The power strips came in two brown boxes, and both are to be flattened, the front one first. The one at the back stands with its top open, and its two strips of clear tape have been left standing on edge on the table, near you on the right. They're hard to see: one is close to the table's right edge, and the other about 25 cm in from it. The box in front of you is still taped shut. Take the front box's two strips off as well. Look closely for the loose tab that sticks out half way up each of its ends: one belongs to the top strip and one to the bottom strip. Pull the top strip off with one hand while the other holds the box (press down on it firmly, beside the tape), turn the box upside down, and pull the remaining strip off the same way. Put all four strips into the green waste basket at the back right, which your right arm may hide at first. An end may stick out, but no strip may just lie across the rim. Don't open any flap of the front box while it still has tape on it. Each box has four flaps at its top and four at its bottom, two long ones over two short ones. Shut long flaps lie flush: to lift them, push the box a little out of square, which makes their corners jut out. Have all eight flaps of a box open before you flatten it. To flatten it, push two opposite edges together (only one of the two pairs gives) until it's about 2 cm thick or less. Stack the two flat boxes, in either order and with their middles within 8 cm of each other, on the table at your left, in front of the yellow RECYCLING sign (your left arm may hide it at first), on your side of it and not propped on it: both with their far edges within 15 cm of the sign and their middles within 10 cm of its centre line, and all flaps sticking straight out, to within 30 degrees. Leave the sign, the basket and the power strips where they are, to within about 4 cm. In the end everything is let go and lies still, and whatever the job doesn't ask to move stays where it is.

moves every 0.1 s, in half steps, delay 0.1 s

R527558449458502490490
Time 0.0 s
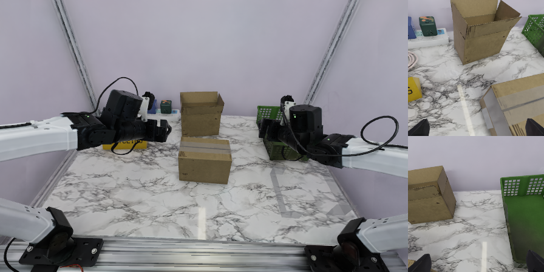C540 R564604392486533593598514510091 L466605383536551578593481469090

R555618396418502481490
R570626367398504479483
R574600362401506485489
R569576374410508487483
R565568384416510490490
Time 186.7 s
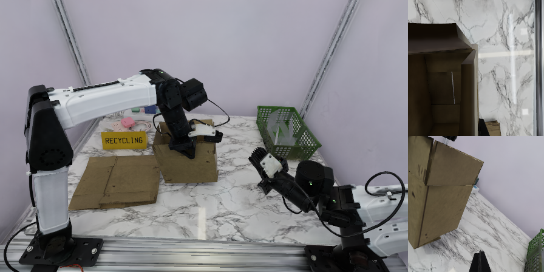C540 R540611355442512580569454557000 L495611357538593497497498400002

L497452497500502476498
L511472496500504484498
L512482495498504487498
L513480498499504489498
L513478498499504489498
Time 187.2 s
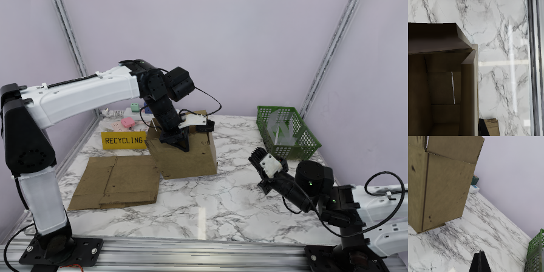C540 R540612355442512580569454557000 L493607357542591497498498400002

L511480499501504490498
L509482502502502491498
L506482502504500493498
L503484505502500494498
L500486503
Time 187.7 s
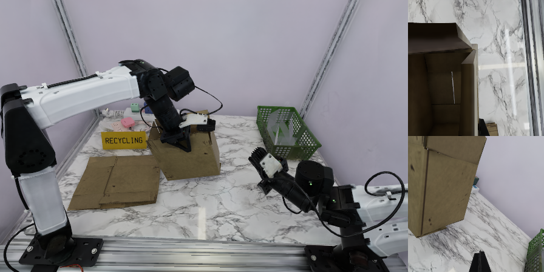C540 R540612355442512580569454557000 L495607356546589495496497400002

L499488501
L499488501
L500490500
L501492501
L501496501
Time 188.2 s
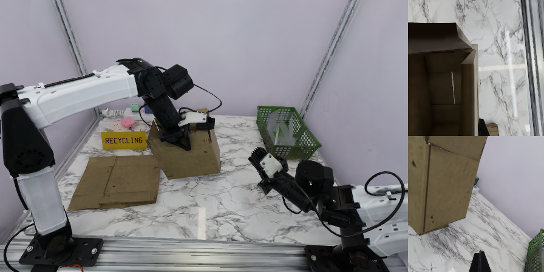C540 R540612355442512580569454557000 L494605356547588496496498400002

hold
hold
L499504499
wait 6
R501484511498518541500 L511478515473480476498
R501470523495536581500 L522452530447460451498
R499496526489544591500 L516440554432444438498
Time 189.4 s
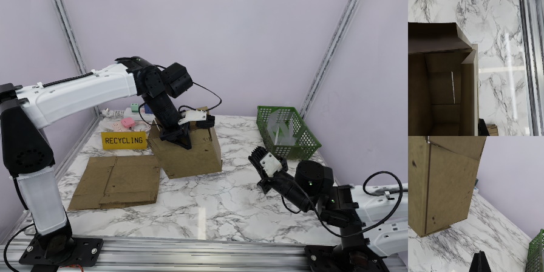C540 R539610357445506583576462553000 L495603358553584493502491400002

R501526520486546589500 L510436570429438432498
R498548511486538567500 L503444566429442432498
R488558508486534552500 L497448564429446432498
R493532505491524537500 L493448566432448432498
R500500503496516531500 L489444570435448429498
